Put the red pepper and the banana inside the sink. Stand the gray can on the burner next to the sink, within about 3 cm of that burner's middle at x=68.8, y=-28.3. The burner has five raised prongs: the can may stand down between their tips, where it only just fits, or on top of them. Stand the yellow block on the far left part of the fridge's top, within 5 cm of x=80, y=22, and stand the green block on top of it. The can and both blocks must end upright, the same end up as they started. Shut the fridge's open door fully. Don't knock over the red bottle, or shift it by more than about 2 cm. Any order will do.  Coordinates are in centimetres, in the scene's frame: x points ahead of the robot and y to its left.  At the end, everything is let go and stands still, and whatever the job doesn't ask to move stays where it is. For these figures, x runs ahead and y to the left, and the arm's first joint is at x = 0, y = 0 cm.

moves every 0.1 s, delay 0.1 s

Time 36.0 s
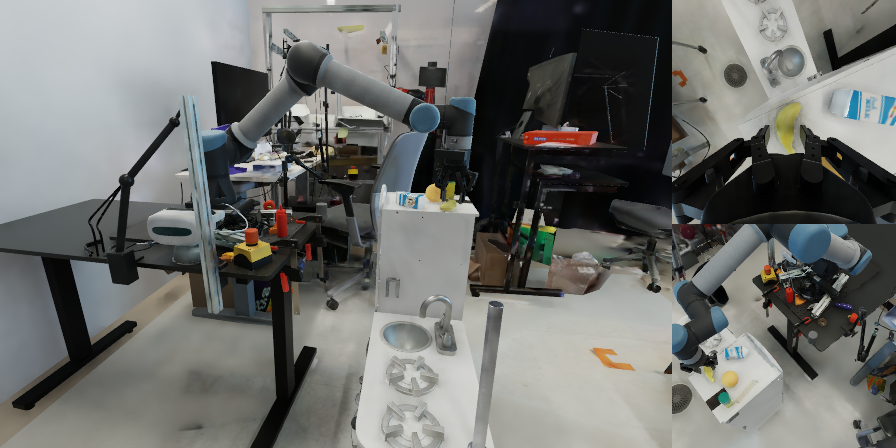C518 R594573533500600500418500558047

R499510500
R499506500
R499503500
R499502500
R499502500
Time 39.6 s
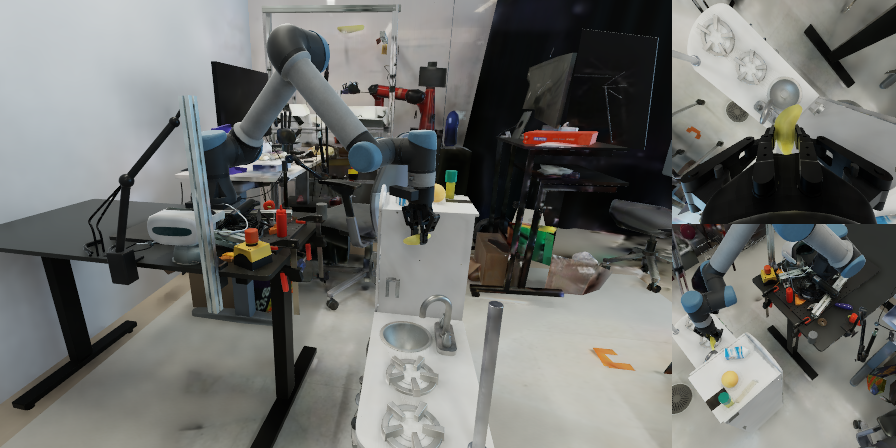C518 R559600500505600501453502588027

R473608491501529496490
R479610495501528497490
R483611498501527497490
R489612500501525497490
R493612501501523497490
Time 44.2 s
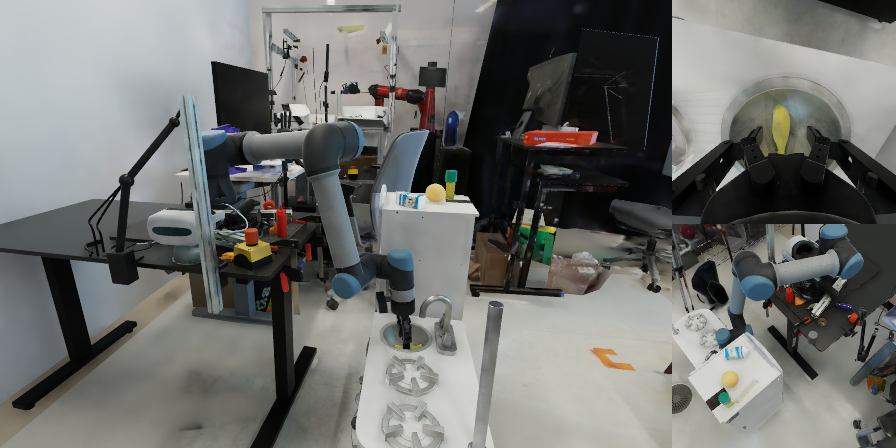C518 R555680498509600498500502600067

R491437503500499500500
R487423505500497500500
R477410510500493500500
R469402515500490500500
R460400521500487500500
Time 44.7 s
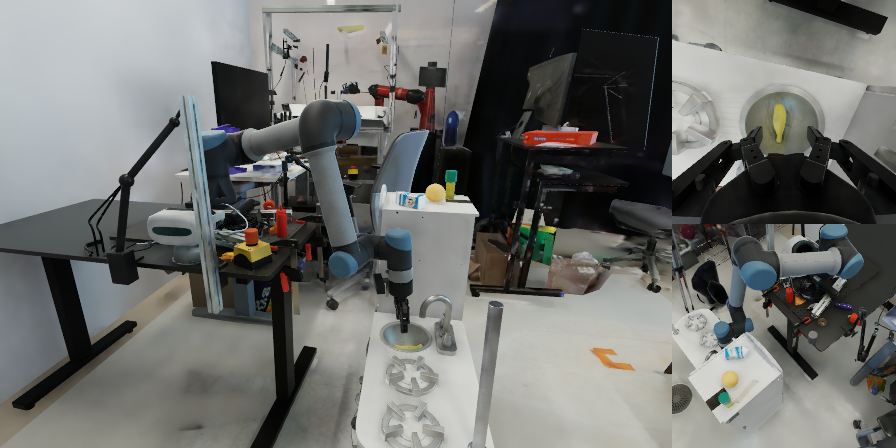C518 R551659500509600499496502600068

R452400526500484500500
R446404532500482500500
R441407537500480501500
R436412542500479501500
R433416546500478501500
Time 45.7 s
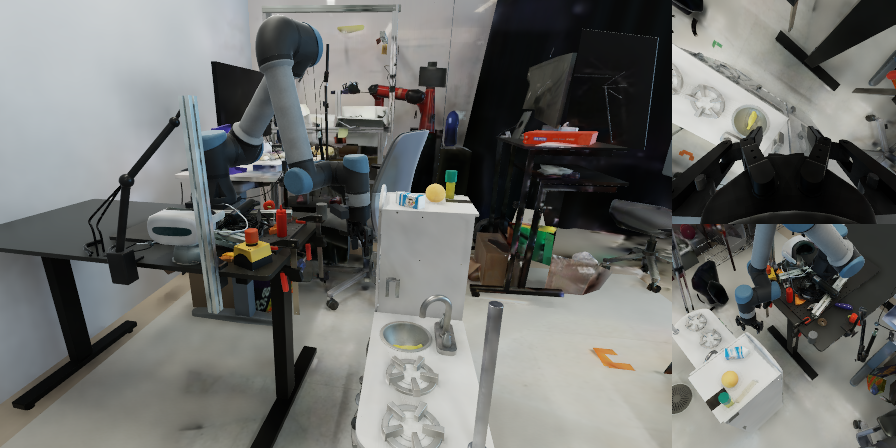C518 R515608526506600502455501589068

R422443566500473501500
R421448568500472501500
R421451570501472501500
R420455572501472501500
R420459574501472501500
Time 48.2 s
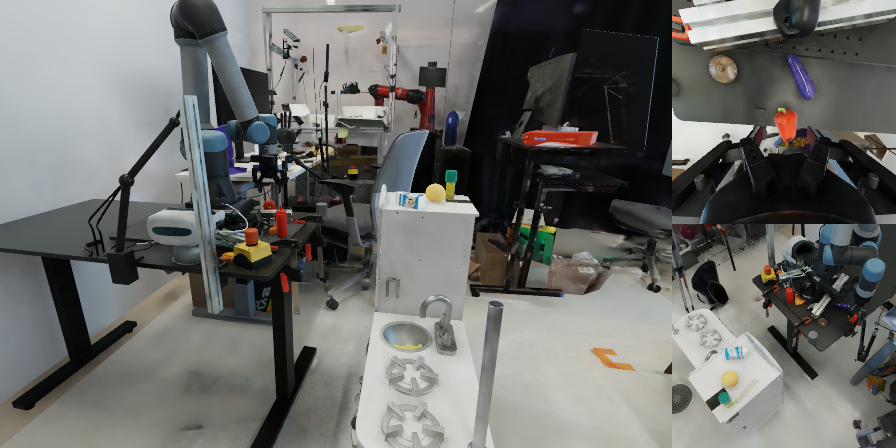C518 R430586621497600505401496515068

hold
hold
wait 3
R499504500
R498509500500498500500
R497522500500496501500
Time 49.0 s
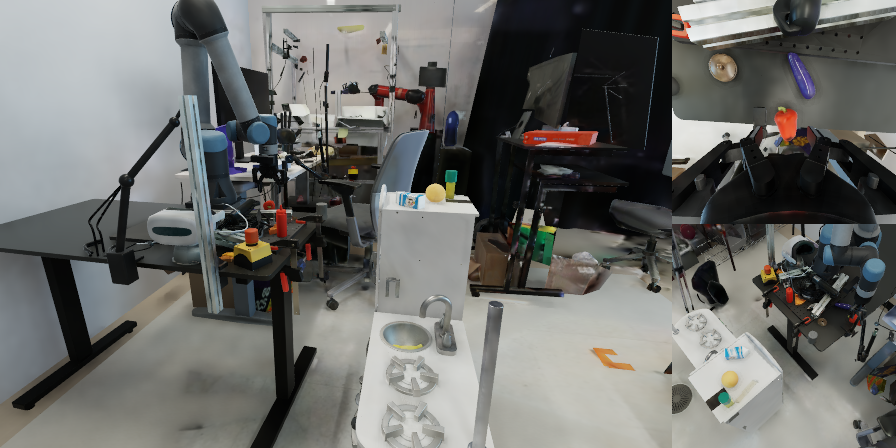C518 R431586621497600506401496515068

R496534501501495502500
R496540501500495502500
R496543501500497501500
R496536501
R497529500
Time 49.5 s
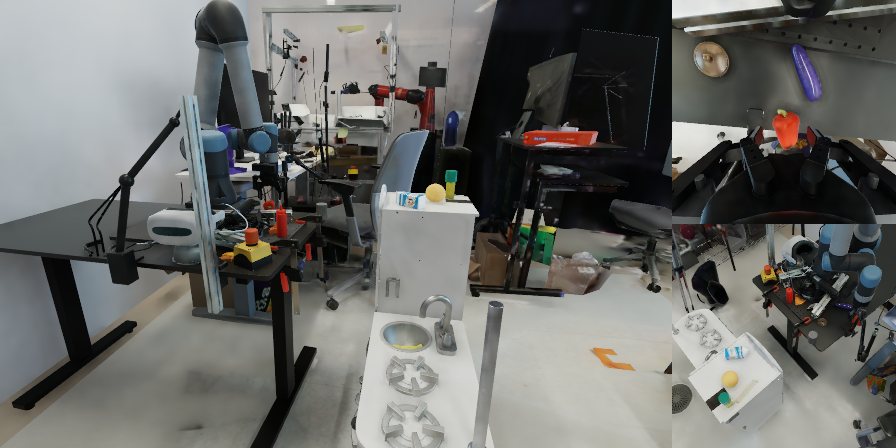C518 R430596622496600506401495511068

R497519500
R497512499
R498506499
R498504499
R498502499
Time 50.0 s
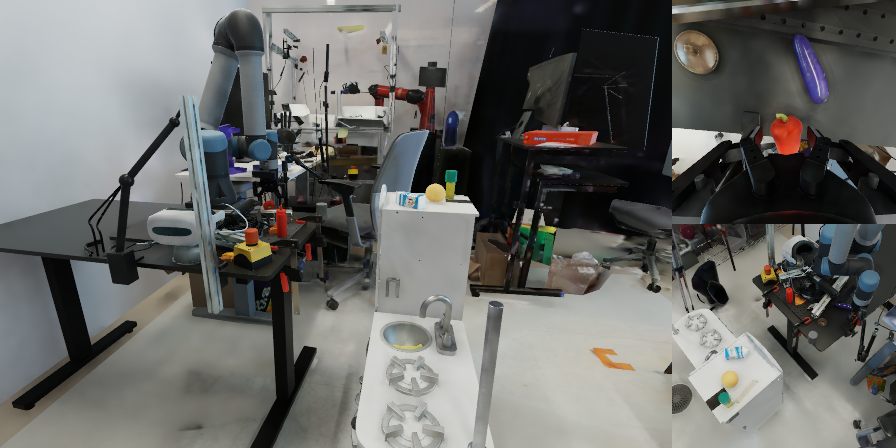C518 R430601622496600506401495511068

R498501499
R499501499
hold
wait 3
R500500500500500500460
R500500500500500500460
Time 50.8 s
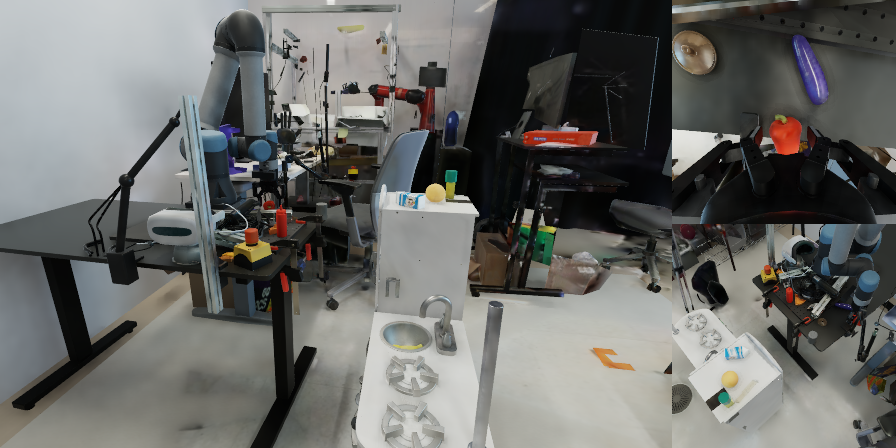C518 R429601622496600506401495511068

R500500500500500500460
hold
R500500500500500500460
R500500500500500500460
R499497499500500500464
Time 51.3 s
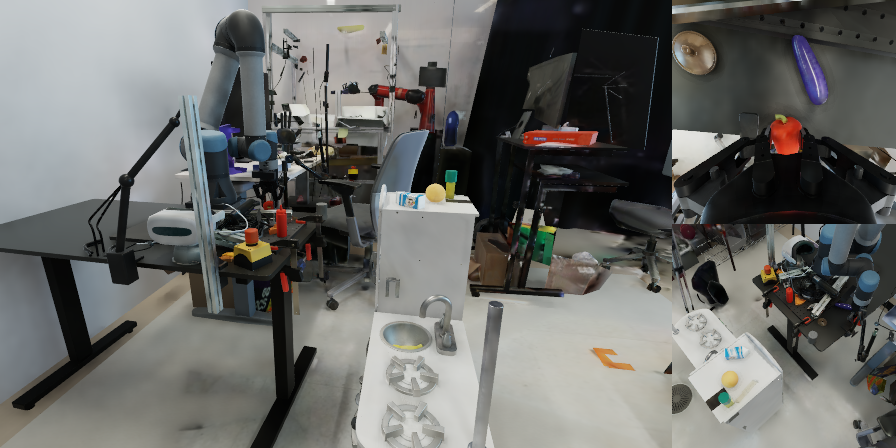C518 R429601622496600506401495511036

R500497500500500500464
R500497500501500500464
R500498500
hold
hold
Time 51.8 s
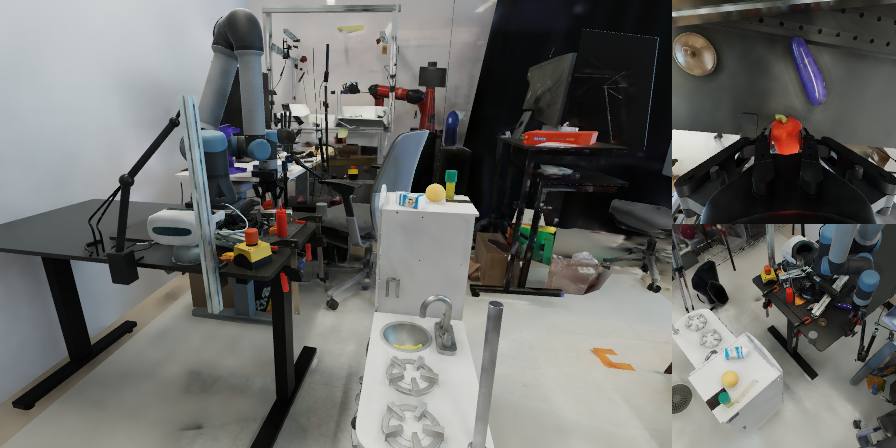C518 R429601621496600506401495511036

hold
hold
hold
R501493500
R501487500
R503474496
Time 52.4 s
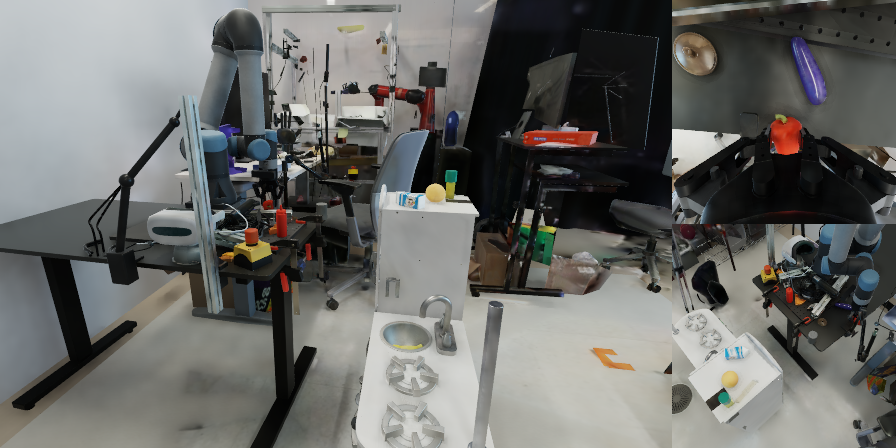C518 R429600622496600507401495511036

R504462492
R513452477499502500490
R521445463499504500490
R533445445499508500490
R543447430499511500490
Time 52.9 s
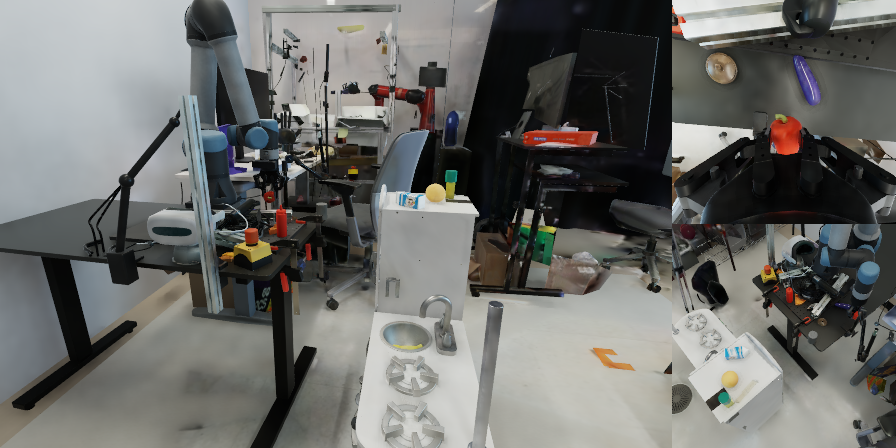C518 R433587616496600507401495513036

R551456420499514500490
R557463413499517500490
R562473410499519500490
R566480409499520499490
R571488409499522499490
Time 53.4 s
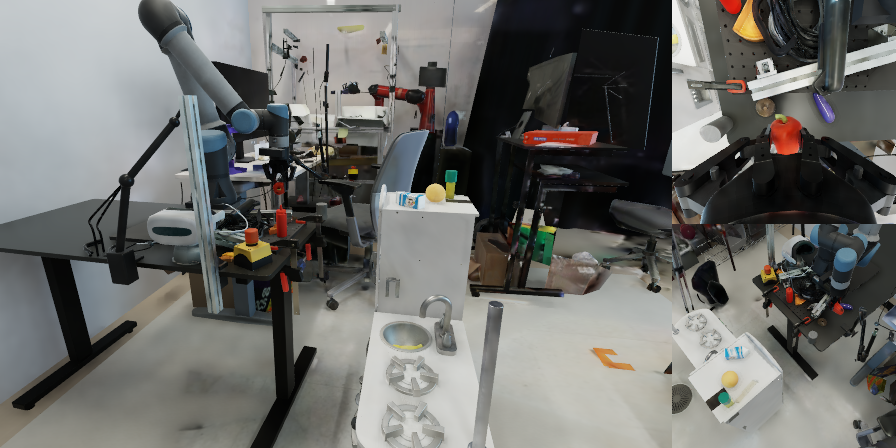C518 R449575591498600507404496529036

R574494410499523499490
R577502411499525499490
R579508412499526499490
R581515415499527499490
R582521417499527499490
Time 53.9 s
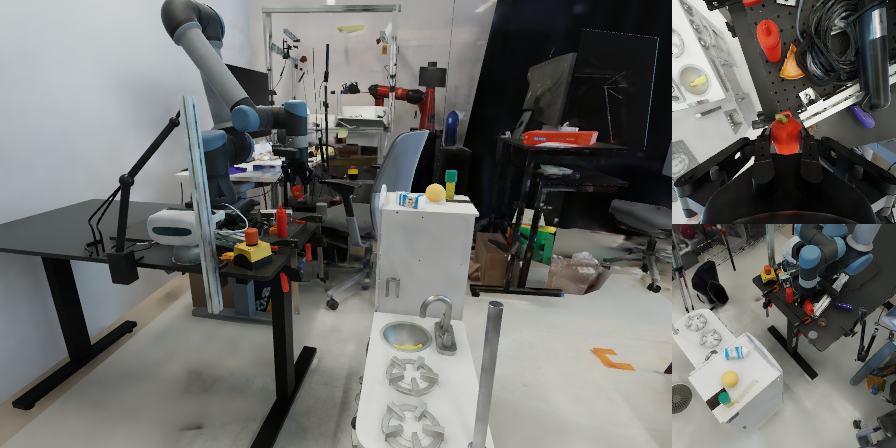C518 R471574565501600506415497552036

R583528420499528499490
R584533422499528499490
R584539426499528499490
R584544429500529499490
R584551432500529499490
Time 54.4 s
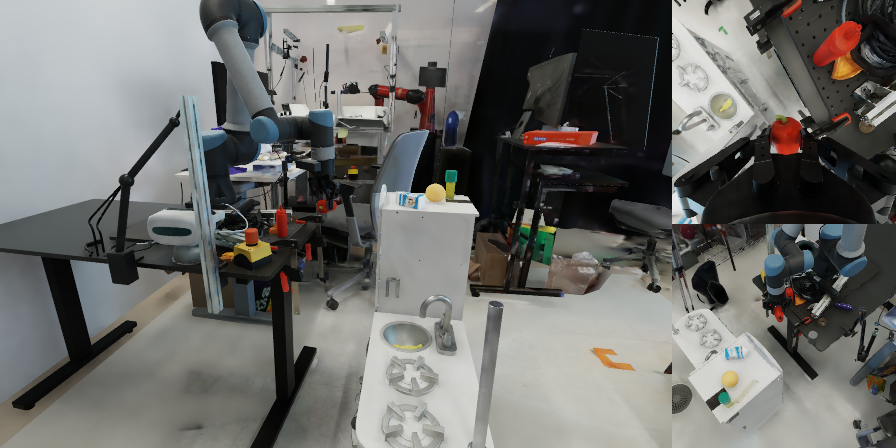C518 R496583541504600505433499574036

R583556436500529499490
R582562440499528499490
R581567443499528499490
R578573448499527499490
R576577451499526499490
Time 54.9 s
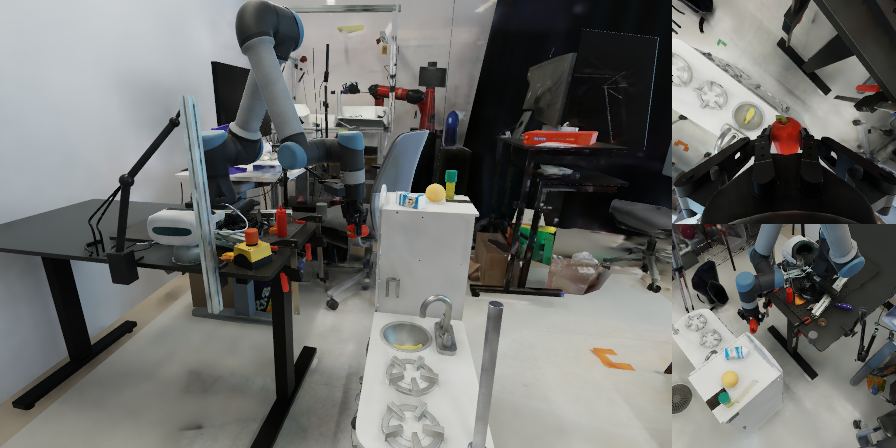C518 R520600522506600503457500590036

R572583456500525499490
R568588459500524500490
R563594465500523500490
R558599469500522500490
R551604474499520500490
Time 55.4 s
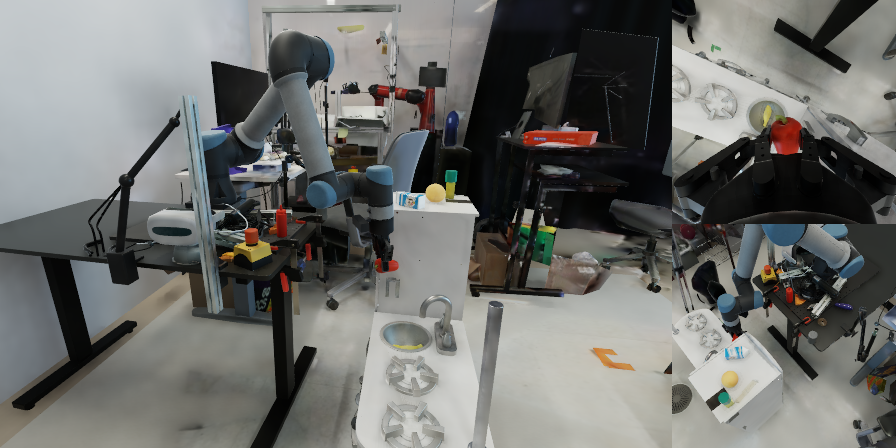C518 R539622509508600501479500598036

R545607479499519500490
R534601485499516500490
R526594490499513500490
R517576495500509500490
R510559498500506500490
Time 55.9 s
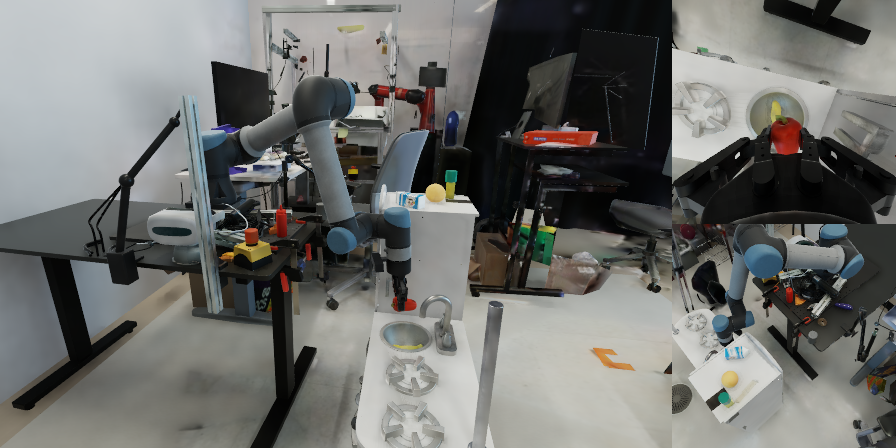C518 R552654502508600499499501600036

R505539500500503500490
R502525501
R501514502
R500509502
R500506503
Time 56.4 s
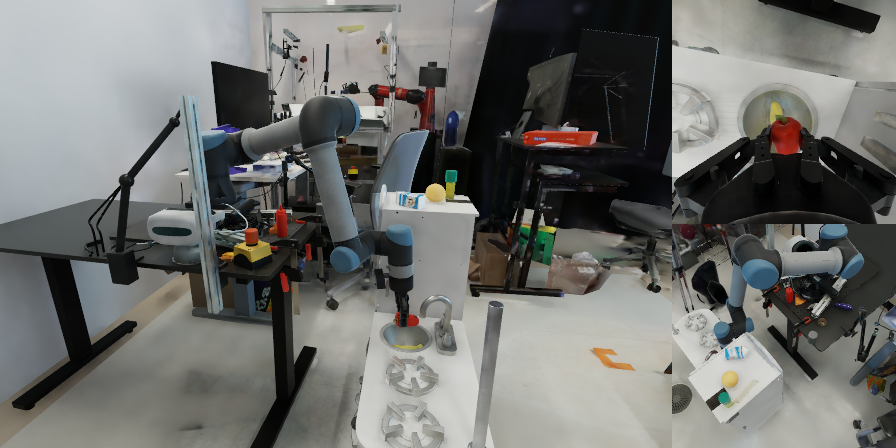C518 R553662501508600499501501600036

R500504503
R500503502
R500502502
hold
hold
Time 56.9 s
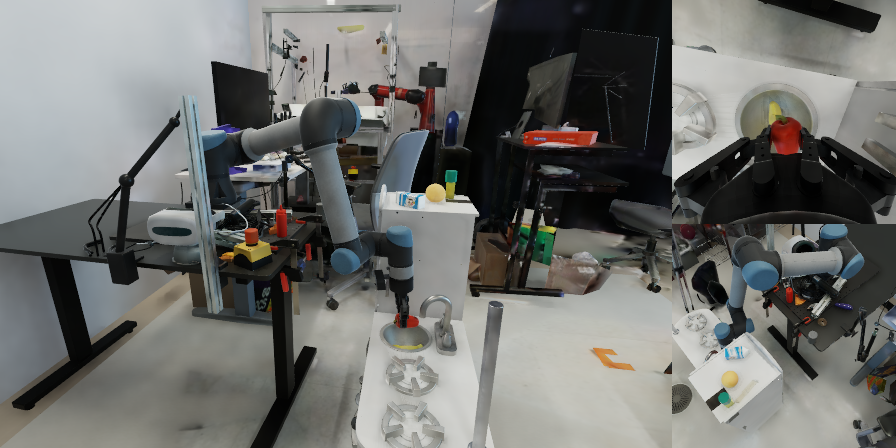C518 R553664502508600499501501600036

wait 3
R502503498
R504506496
R506518496500499500490
R507529495
R506534496
R505536497
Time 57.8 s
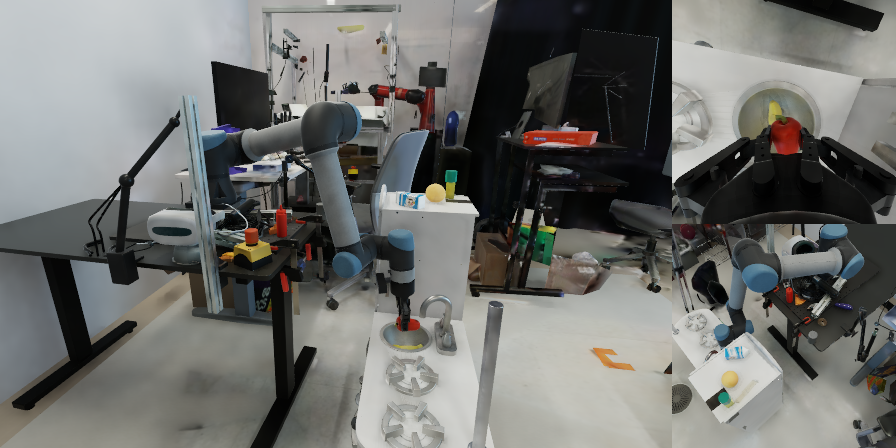C518 R555668501508600499501501600036

R504531498
R503524498
R502516499
R501510499
R501505499
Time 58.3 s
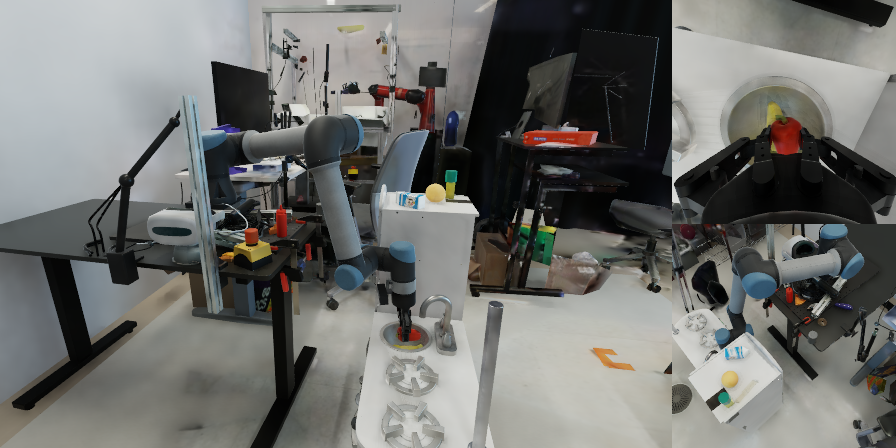C518 R556676501508600499501501600036

R500503499
R500501500
hold
hold
hold
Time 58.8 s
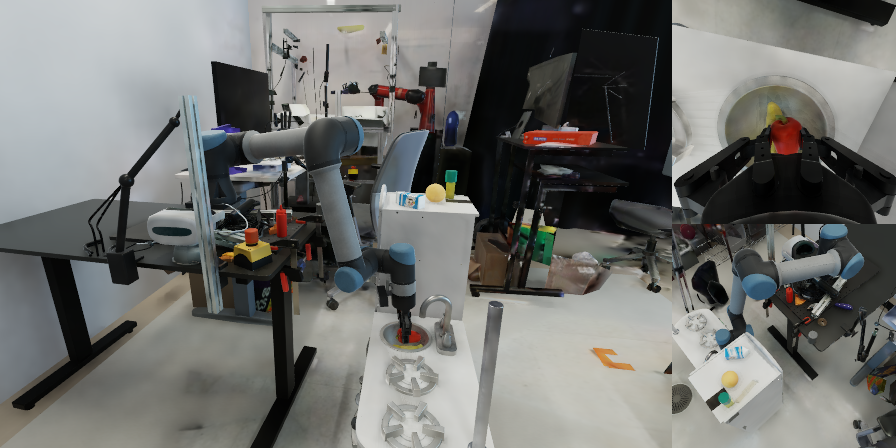C518 R556677501508600499500501600036

hold
R500499500500499500530
R500499500500499500530
R500499500500499500530
R500498500500500500530
R500493499500500500525
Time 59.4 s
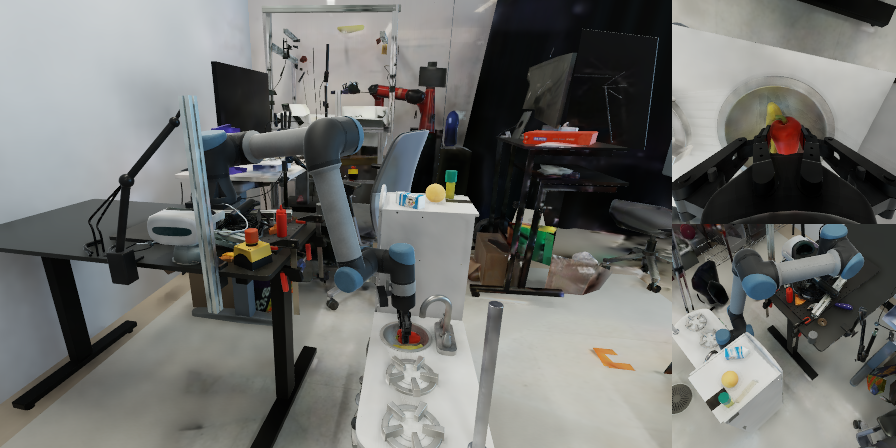C518 R555677501508600499500501600055

R500487499500500499511
R499474499
R498463500
R490445500
R483431500
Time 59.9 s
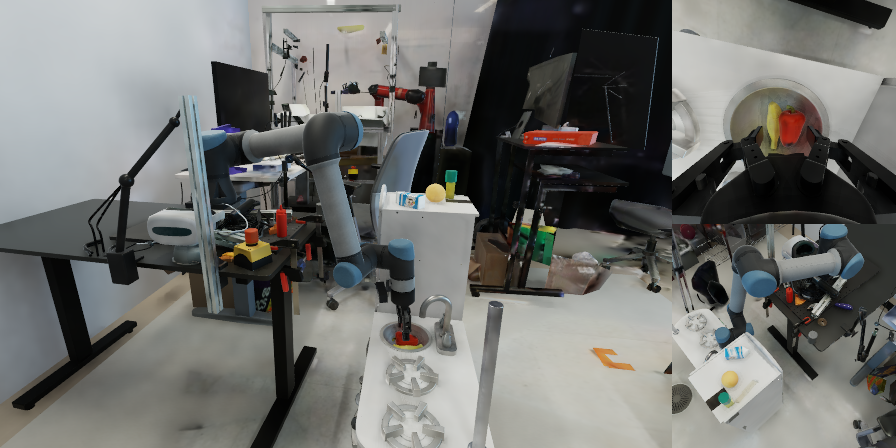C518 R555671501508600499499501600066

R470419502500500501500
R459411505
R449409511
R442408516500499501500
R437411524
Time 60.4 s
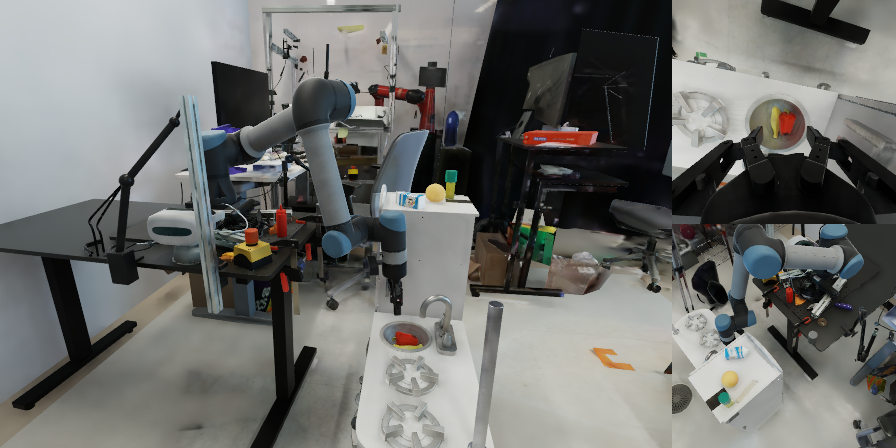C518 R544646503508600499499501600066

R435413531500499502500
R434417539
R434420546500499502500
R435424553499499502500
R436427560500498502500
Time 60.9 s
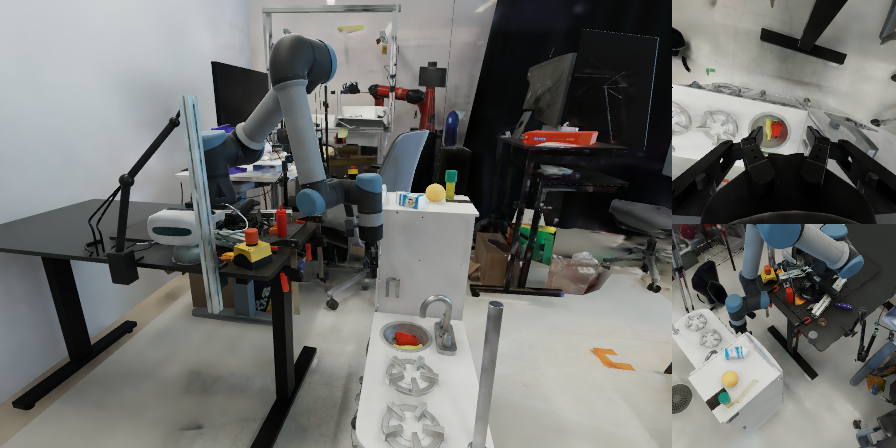C518 R525621515506600500498500600066

R439432567
R440435572500498502500
R443439577500499503500
R445442581500499503500
R448446585500499503500
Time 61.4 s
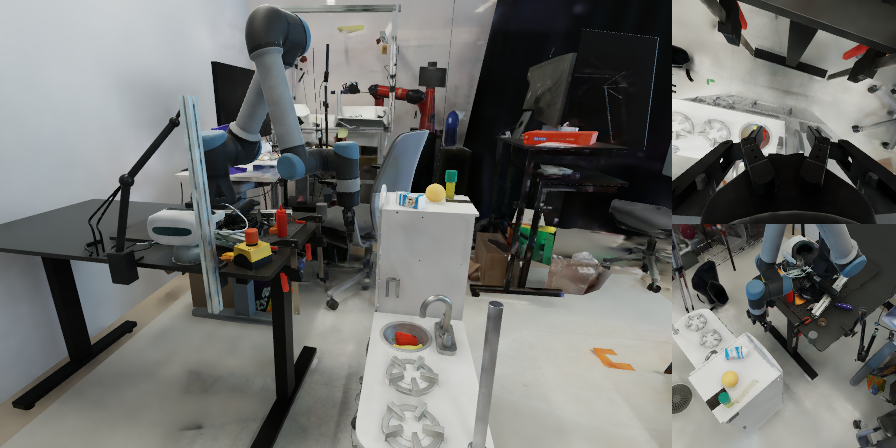C518 R510602534504600500496500600066

R450450589
R452454592500499502500
R454458595
R457464598500499502500
R459469599
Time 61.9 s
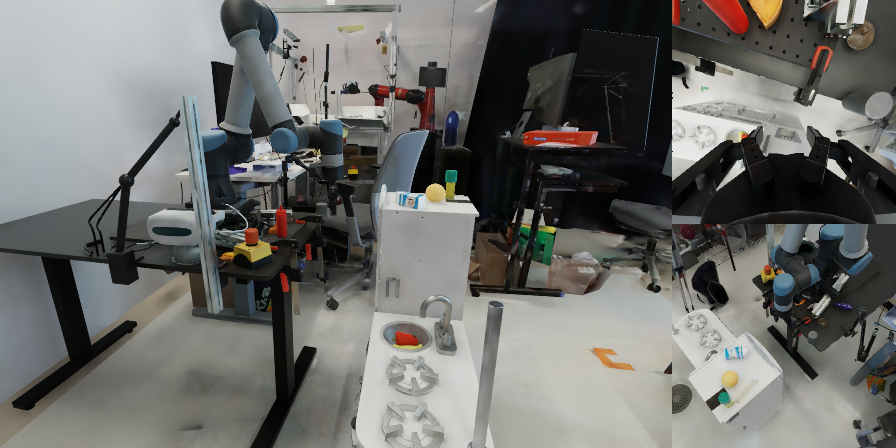C518 R495586564502600500495500600066

R465479592
R469487585499499501500
R477497564
R484505547
R491506529
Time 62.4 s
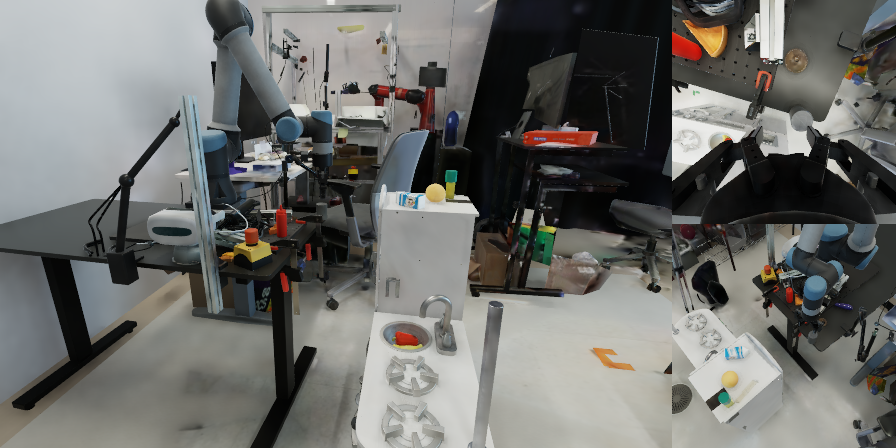C518 R486582589500600500494500600066

R496506516
R499504508
R501502504
R501501502
hold
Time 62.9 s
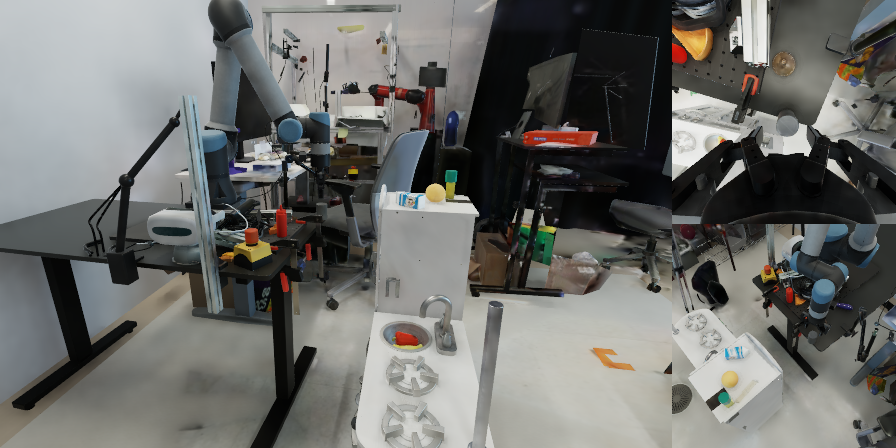C518 R485583593500600500494500600066

hold
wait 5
R501504501
R501508503
R502520503
R502531504
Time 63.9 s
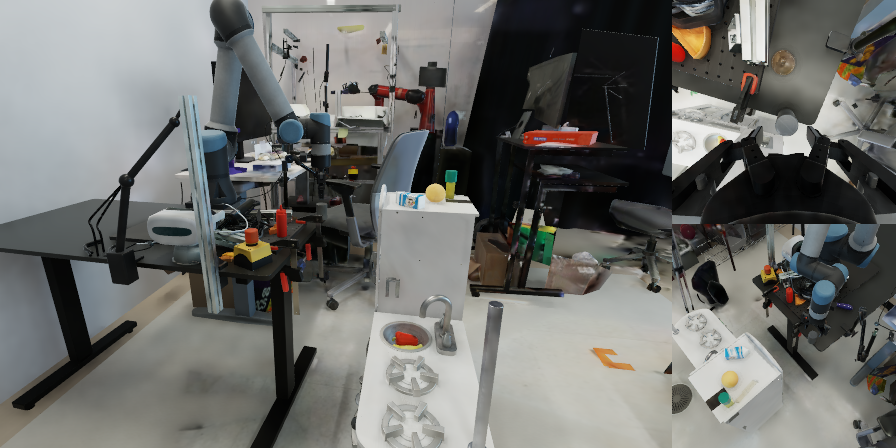C518 R486584594500600500494500600066

R501536503
R500538502
R499532501
R498526500
R498517500
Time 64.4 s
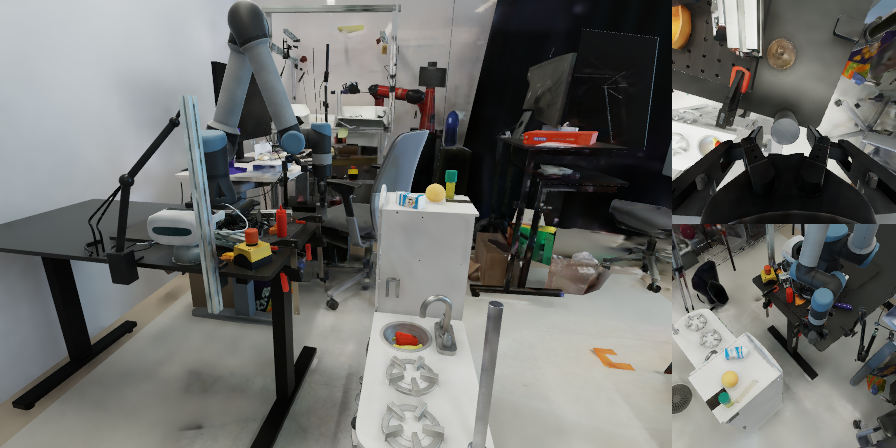C518 R487594594501600500494500600066

R498511500
R498506500
R498503500
R497502500
R497501500
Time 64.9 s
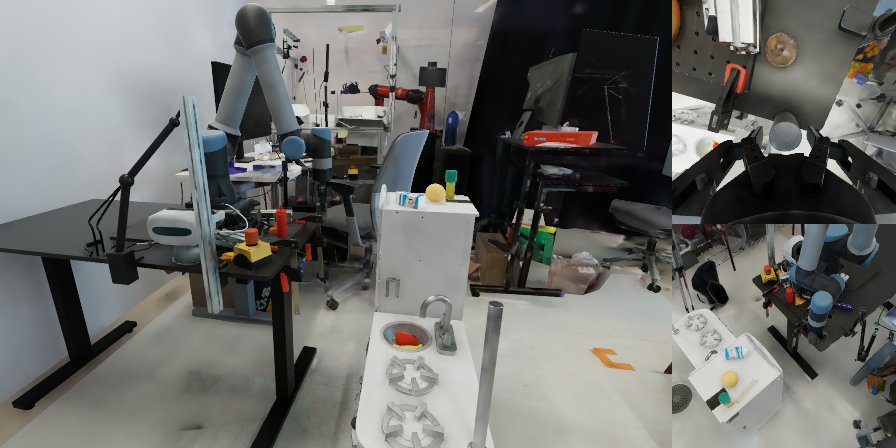C518 R487597594501600500494500600066

R498501500
hold
hold
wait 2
R500500500501499501460
R500499500501499501460
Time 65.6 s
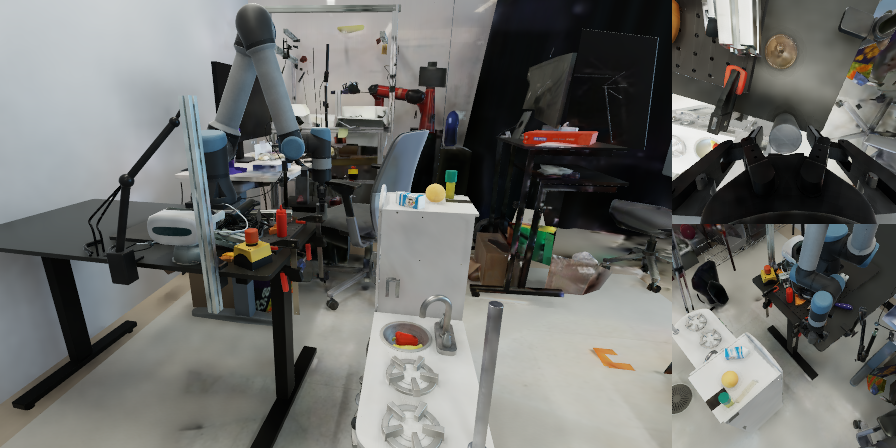C518 R486597594500600500494500600066

R500499500501500501460
hold
R502499500500500500460
R502499500500500499460
R502499500500500499460
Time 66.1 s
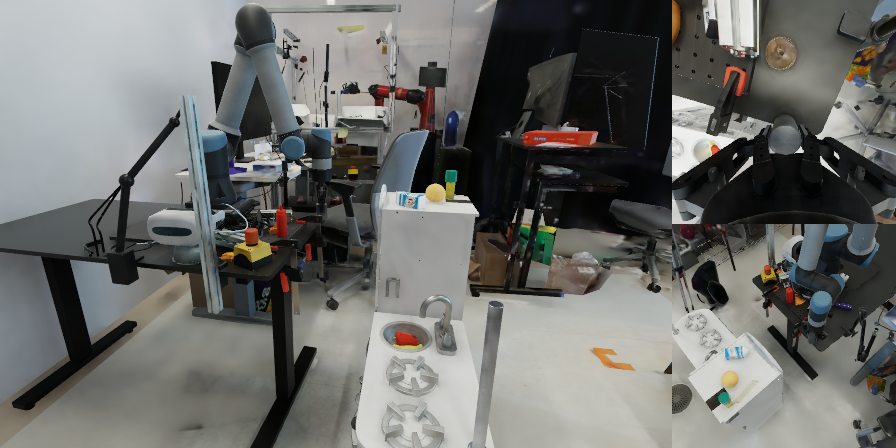C518 R486597595499600500494500600040

R501499500500500499460
hold
hold
hold
hold
